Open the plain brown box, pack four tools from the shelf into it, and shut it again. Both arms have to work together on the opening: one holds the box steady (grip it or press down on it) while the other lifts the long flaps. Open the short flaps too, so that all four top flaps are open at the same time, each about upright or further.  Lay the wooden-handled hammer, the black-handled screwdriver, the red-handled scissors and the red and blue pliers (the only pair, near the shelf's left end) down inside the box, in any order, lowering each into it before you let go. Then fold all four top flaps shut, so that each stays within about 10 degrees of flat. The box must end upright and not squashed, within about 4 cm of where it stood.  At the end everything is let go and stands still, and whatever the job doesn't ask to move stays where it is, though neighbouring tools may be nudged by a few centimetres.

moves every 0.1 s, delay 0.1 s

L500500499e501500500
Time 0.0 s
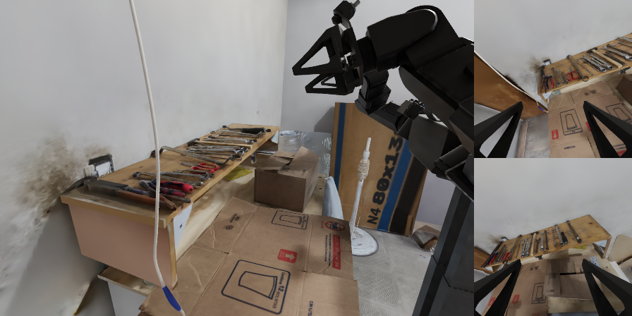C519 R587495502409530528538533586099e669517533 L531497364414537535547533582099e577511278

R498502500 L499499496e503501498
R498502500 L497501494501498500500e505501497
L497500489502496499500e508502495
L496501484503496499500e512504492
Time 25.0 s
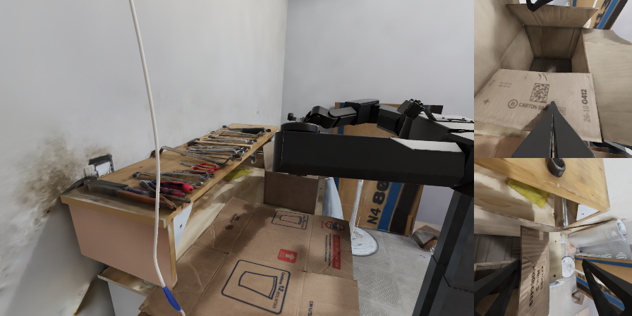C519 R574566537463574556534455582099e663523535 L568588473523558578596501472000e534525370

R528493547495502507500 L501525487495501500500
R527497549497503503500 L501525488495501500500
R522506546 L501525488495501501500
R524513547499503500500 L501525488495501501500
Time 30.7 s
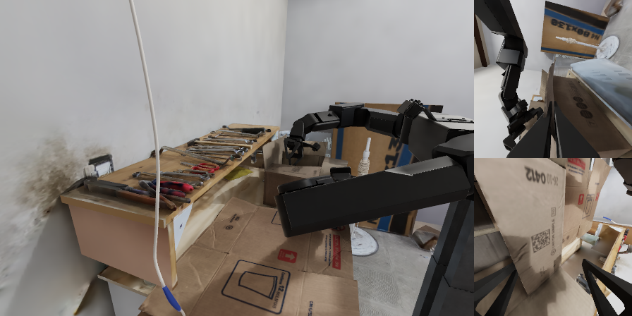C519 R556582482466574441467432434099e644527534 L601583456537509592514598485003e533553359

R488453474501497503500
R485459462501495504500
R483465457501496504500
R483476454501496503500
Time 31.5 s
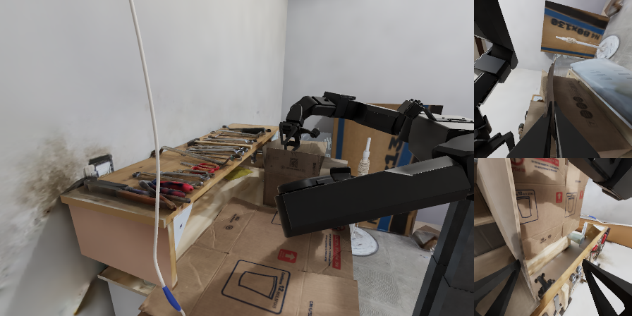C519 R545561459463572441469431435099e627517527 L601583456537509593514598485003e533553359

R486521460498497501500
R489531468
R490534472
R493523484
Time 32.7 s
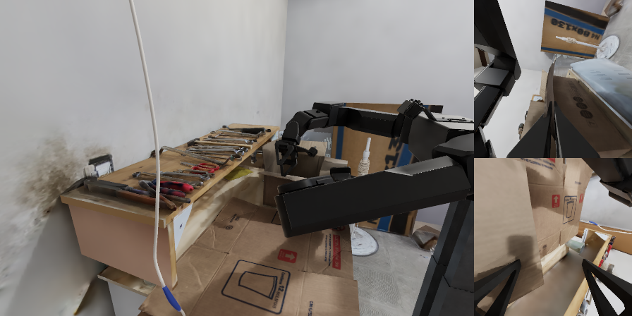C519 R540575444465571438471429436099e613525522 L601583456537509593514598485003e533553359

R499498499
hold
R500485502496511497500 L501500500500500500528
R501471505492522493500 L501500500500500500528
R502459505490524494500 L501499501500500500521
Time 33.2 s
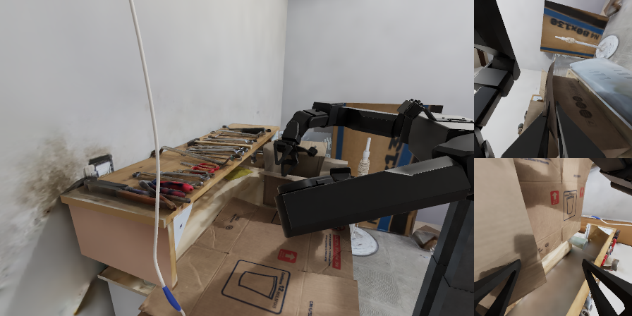C519 R540575444462571441463430439099e613524521 L601584456537510593514598485009e533553359

R502458508490526494500 L501496501
R503462511490526493500 L493493483
R503463512491526493500 L485491466501500499500
R499465513491527493500 L468484459498492494500
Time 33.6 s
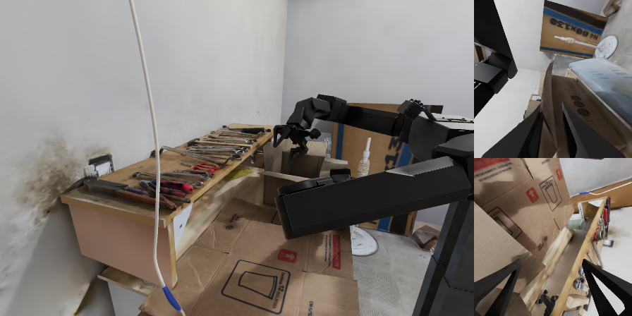C519 R540559444449568448435430472099e617520523 L599584453536510593515598484029e533552355

R497470515491526493500 L461476466497486489500
R495480515491526491500 L457466475495482481500
R491486517491526490500 L451462479495478479500
R486490517491526491500 L447458480496477481500
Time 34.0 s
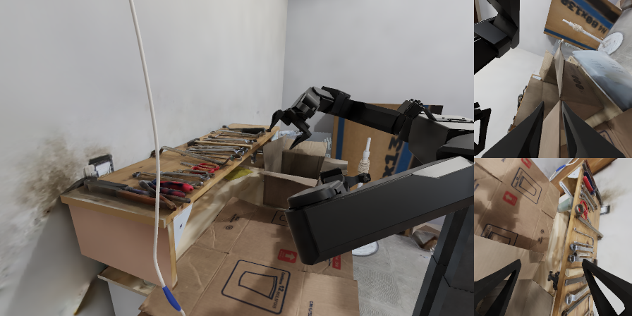C519 R538546448438568461423437511099e619514523 L581578441517512598536592482029e534546334

R480493518491526491500 L450459480496477480500
R478497516491526490500 L450459481496477481500
R475498513491525490500 L452459481496478480500
R475498513490525491500 L450458481496477481500
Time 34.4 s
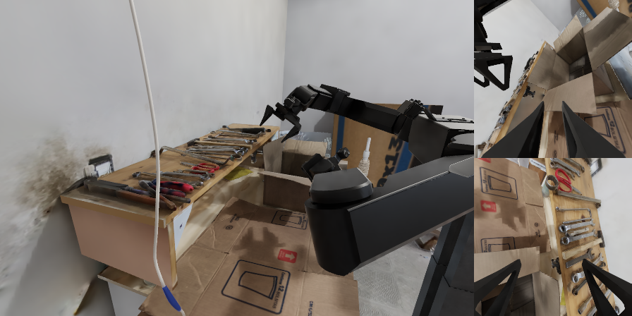C519 R529543456435572477428450548099e617512521 L558566433486521597566575493029e538534319

R474498516490526491500 L450458481496477482500
R475498516490526490500 L449460482496477482500
R475498515491526490500 L444461483496476482500
R474497514491526491500 L440465483496474481500
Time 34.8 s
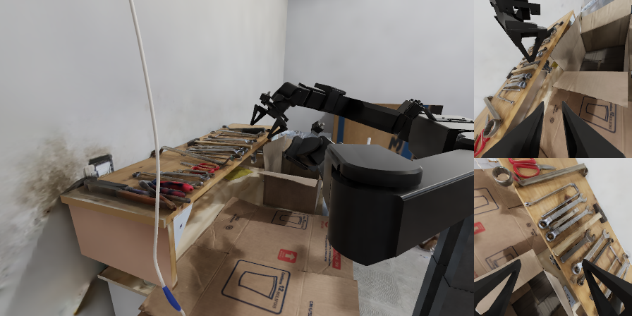C519 R519542462439579491447468579099e610510515 L538554426464538585584552512029e543524310

R474497515490526491500 L439468483496474481500
R474497516490527490500 L441476485496474480500
R473497518490527490500e479484472 L442480488496474479500
R471496517490526492500e479482469 L447487494495475478500
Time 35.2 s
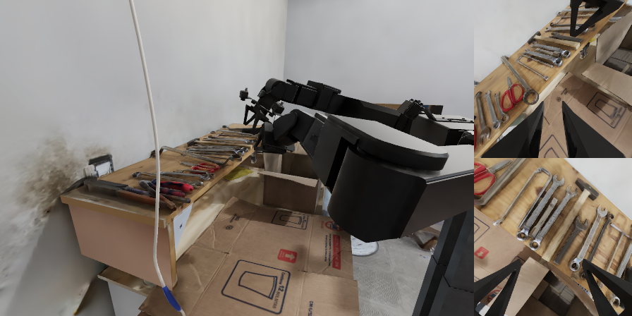C519 R510541467449586501478486596099e601508507 L514546416448558563586530542029e545517310

R470495521493527494500 L447489496495475478500
R465499520493523499492 L446492495496475478506
R459503518494519504492 L444492493496474478506
R451507519497514511471 L445493492495473477505
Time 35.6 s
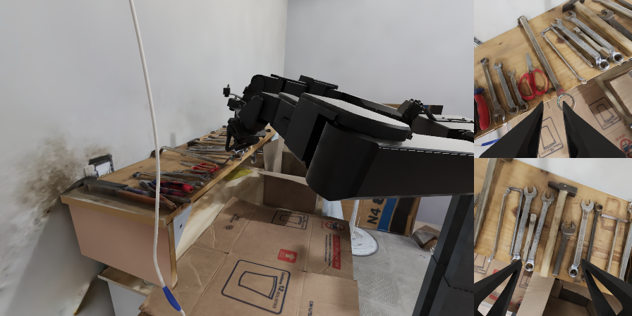C519 R497538473454588508509496599093e592504494 L493546411451579538571511569032e541511321

R444512520500511517476e476517472 L444494493495473477500e495473554
R442518520502508520464 L465494499499483487500e499478537
R441516520503506522478 L483491500500493498500
R466514515501505512489 L503494503
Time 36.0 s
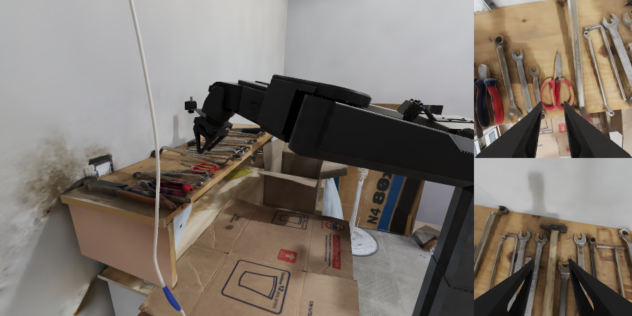C519 R473539478431571516521498598049e583509483 L476545408462590519550502587035e539505336

R492513512498505501500 L505496504
R501503508 L504496503
R501499506 L505496503
R501499505 L504496503
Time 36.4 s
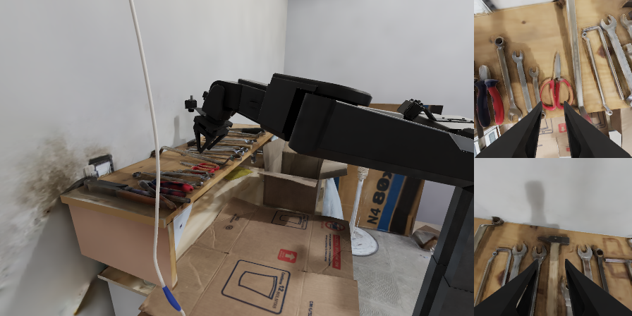C519 R467544479428567518523499597043e579514478 L476545408462590520550502587035e539504336

R501499506 L503498502
R501499505 L502500502
R501500505 L501501501
R501500505 L501501501
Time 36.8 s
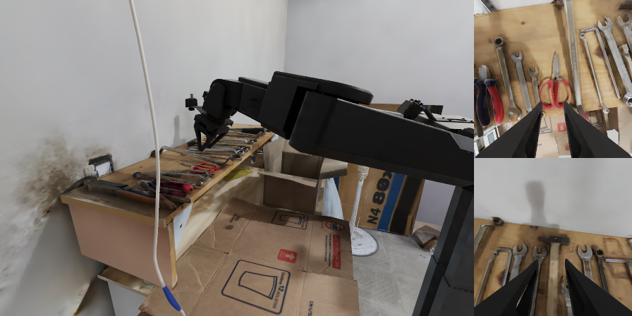C519 R467544479428567518524500597043e579514478 L476544409463590521550501586035e539504336

R501500504
hold
hold
hold
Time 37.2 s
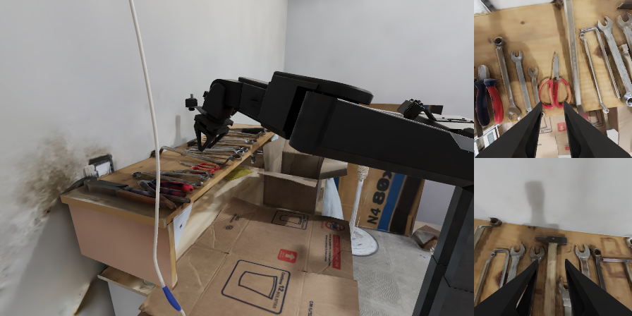C519 R467543481428567518524500597043e579514478 L476544409463590521550501586035e539504336

hold
R500511499500502500500 L499511502
R500522499500505500500 L497522504
R500530497500505499500 L497531505
R500538491500503498500 L498539504
R499537489 L500537502
